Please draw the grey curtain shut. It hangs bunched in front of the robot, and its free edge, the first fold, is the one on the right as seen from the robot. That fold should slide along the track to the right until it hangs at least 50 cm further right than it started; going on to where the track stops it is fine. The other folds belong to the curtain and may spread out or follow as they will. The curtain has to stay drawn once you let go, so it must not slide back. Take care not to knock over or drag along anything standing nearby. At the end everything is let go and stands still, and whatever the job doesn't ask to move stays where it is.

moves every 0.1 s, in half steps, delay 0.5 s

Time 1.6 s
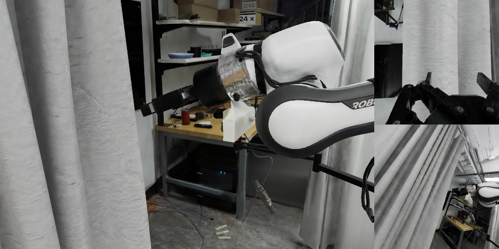C516 R480532403415534540456497410088e633516327

R495478502506498502500
R495480502506498502500
R495484502
R497492501
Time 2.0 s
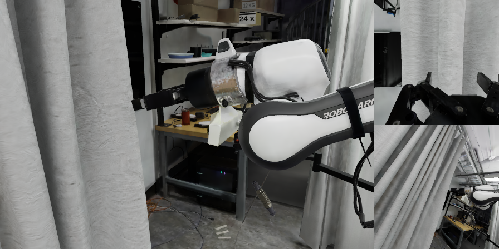C516 R476532405413528541456497410088e628512330

R497498501
hold
hold
hold
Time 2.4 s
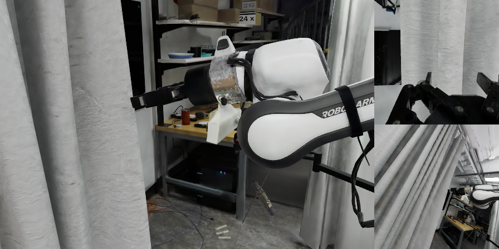C516 R475529405413526541457499410088e628512331

hold
hold
hold
hold
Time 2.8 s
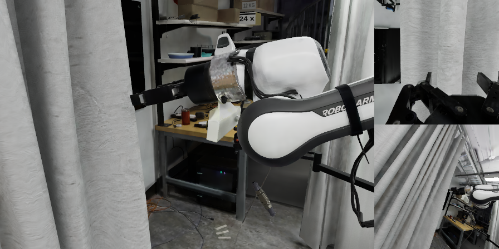C516 R475529405413526541457499410088e627512331

hold
R474498512
R449500524
R424500535
R407502541
R412502539
R423502532
R450498520497502501460
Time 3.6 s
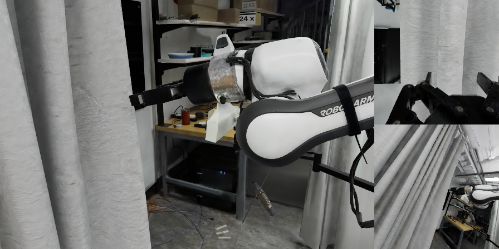C516 R474529406413525541457500410088e624510333

R475496510497502501460
R492494504497502501460
R503492499497502503460
R504492499497502503460
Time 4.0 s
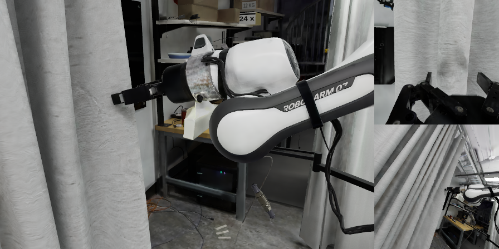C516 R462530411413526541458501409088e615506337

R504492499497502503460
R504492499
R504492499
R504492499
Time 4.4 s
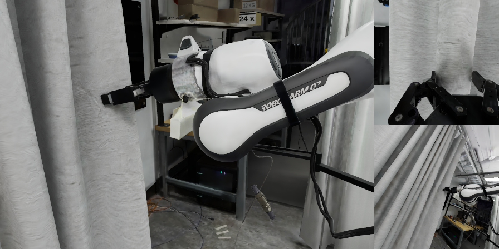C516 R458530413413526541457501410073e609505340

R504492499
R511492517
R516492533
R528492570
R540492597
R552492633
R561492657
R567492675
R570492680494500500490
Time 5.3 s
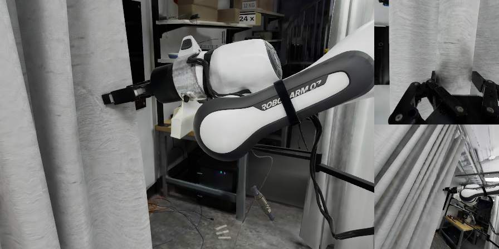C516 R459530415413526541458501409073e610505343

R570492680494500498490
R568492677494500498490
R567492675494498500490
R566492672494498500490
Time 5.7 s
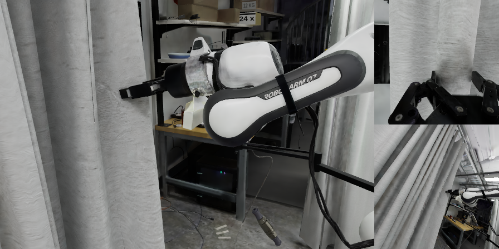C516 R467530436413524542457502410073e615508357

R566492672493496502490
R566492672495496502490
R566492672495496502490
R565492674496494505490
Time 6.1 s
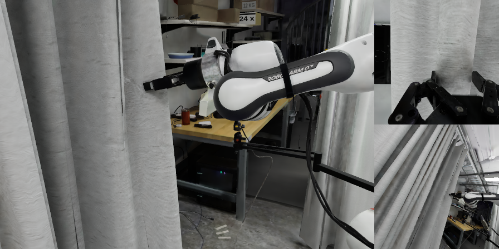C516 R477530463414525543455502410073e621516374

R567492675496494505490
R568492677497494508490
R568492679497494508490
R570492680499494508490
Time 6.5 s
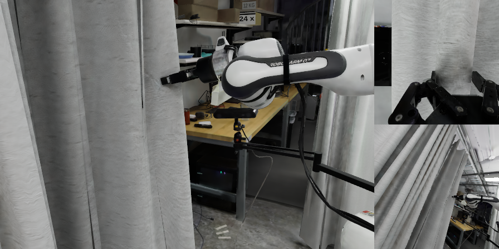C516 R486530489414527544455502411073e624525387

R562494664499494508490
R558494648499494510490
R545494618499494510490
R537494594499494510490
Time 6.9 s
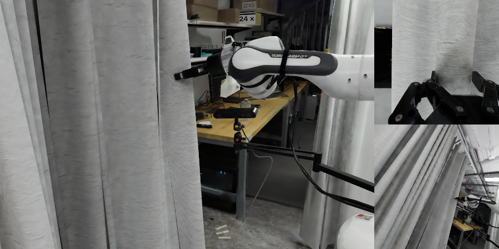C516 R496530515415529544455501411073e621534399

R523494559499494510490
R516494533499494510490
R508494513499494510490
R505494504499494510490
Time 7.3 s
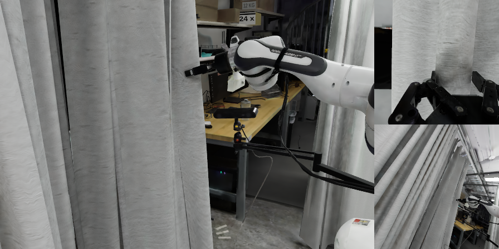C516 R504530537415529544455501411073e614543409

R504494501499494510490
R502494501499494510490
R503494499499494510490
R503494499499496508490
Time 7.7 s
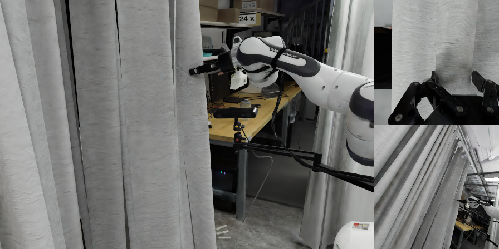C516 R506531544415529544455501411073e608547413

R503496499498498506490
R501496498
R501496498
hold
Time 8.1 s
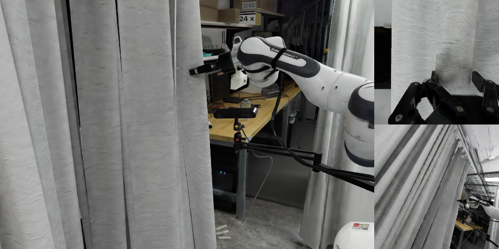C516 R506530544414528542456501410073e608548414

hold
hold
hold
R501498498497502501516
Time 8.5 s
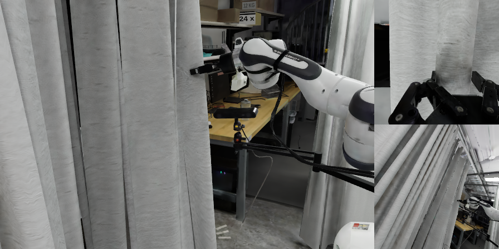C516 R507530545413526541458500409072e608550414

R501498498497502501516
R501498498497502501517
R499500497498500499512
R492514493
R486522493502498494500
R484522492502496494500
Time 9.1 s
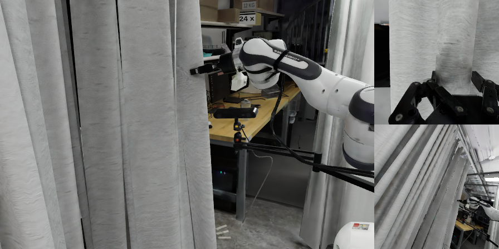C516 R507529545413525542457499410082e608550414

R486520493502498494500
R491516495502498494500
R497508497
hold
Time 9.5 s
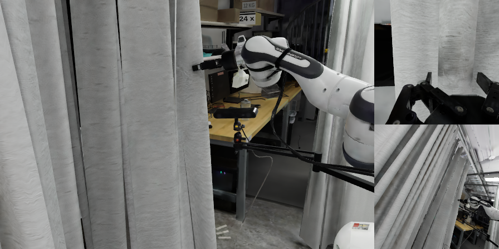C516 R508528545413524542456497410088e608550414

R527494490
R549490481
R580488467
R602484453
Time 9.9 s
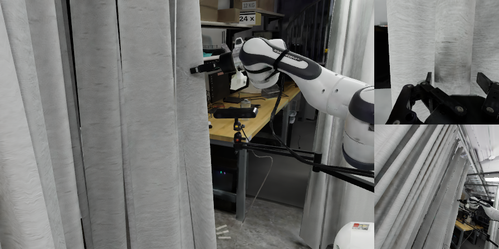C516 R506530544412526541457498410088e608550414

R598484450
R586486450
R549492458
R518494468499494504500
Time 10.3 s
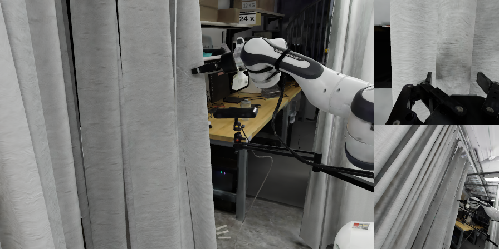C516 R511530544413527542456500410088e612549413

R497496478499494504500
R488494485499496504500
R491492488498496506500
R496488492498496506500
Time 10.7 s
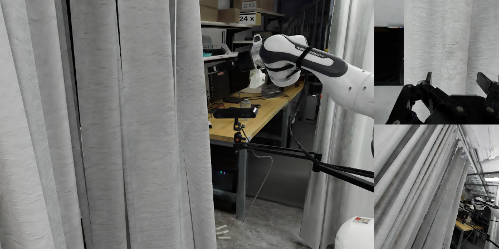C516 R526528539414527544455501411088e623548408

R499488496498498506500
R501490496
R504496499
R504498499
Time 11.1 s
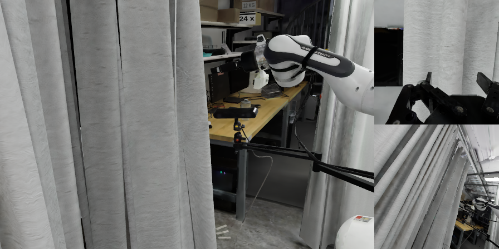C516 R525529537414528542456500410088e626547406

R504500501
hold
hold
hold
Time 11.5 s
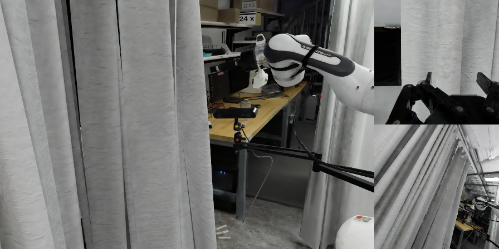C516 R525527537413526542457499410088e626547406

hold
hold
hold
hold
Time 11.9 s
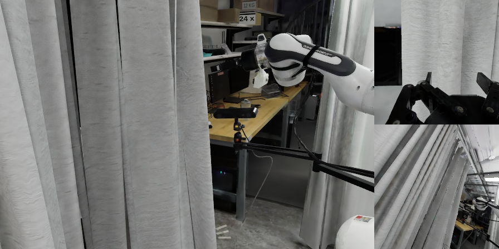C516 R525527537413526542456499410088e626547406

hold
hold
hold
hold
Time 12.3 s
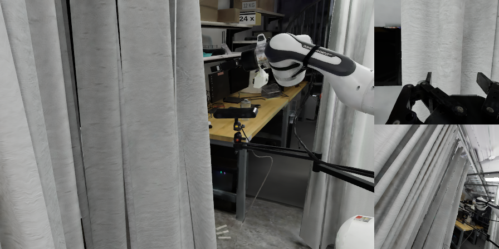C516 R525527537413526542457499410088e626547406

hold
hold
hold
hold
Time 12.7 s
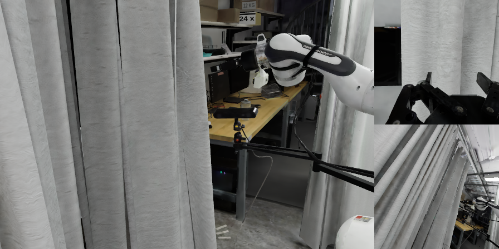C516 R525527537413526541457499410088e626547406

done
